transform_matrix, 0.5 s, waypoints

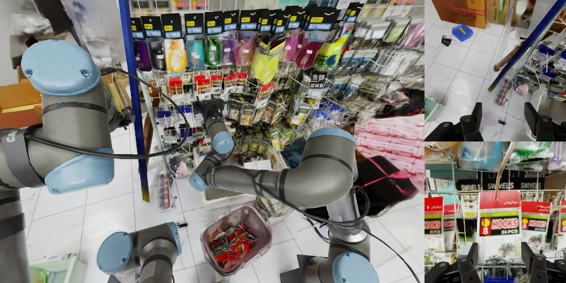R 628 157 782, 94 33 2, 33 -94 0, 64. L 251 384 904, 44 33 -83, 66 -75 5, 64. Camera -83 75 1274, 66 3 -75, 8 -100 2
right matrix: -0.021 0.328 0.944 0.628 -0.003 -0.945 0.328 0.157 1.000 0.004 0.020 0.782; gripper: 0.064
left matrix: 0.604 0.663 0.442 0.251 0.574 -0.747 0.335 0.384 0.552 0.052 -0.832 0.904; gripper: 0.064

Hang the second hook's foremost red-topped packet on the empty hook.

right matrix: 0.175 0.553 0.814 0.505 0.120 -0.833 0.540 0.089 0.977 0.003 -0.213 0.831; gripper: 0.054
left matrix: 0.603 0.664 0.443 0.251 0.576 -0.746 0.335 0.384 0.553 0.053 -0.832 0.904
